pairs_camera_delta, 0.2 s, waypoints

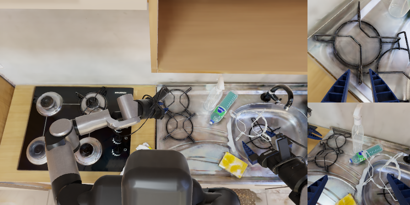R 394 141 940, -31 -49 81, 92 -36 14, 102. L 49 22 1216, 55 -5 84, 65 66 -39, 33. Camera 1203, -1 -37 -93

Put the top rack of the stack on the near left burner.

L: position x=+4 y=+1 z=+2 rotation rx=+0.5 ry=-0.9 rz=+0.7 grip=+1
